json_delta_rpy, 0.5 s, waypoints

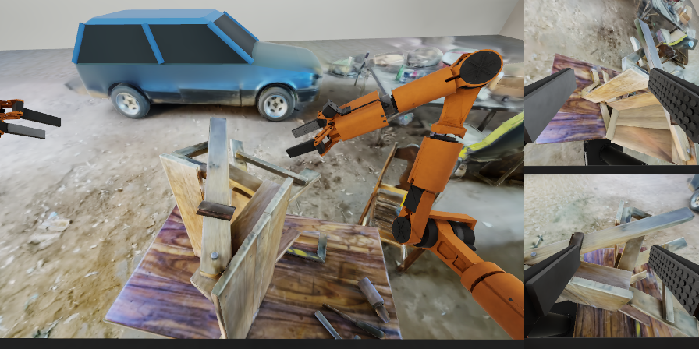R 485 -67 775, 20 81 -55, 97 -24 0, 71. L 528 499 785, 59 -48 -65, -16 -85 49, 72. Base. Camera 53 1 1062, 75 0 -66, 0 -100 0

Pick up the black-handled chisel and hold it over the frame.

{"right": {"position": {"x": -33.1, "y": -81.0, "z": -159.1}, "rotation": {"roll": -6.9, "pitch": 2.1, "yaw": -3.3}, "grip": 1.00}, "left": {"position": {"x": 0.1, "y": 0.2, "z": 0.3}}}
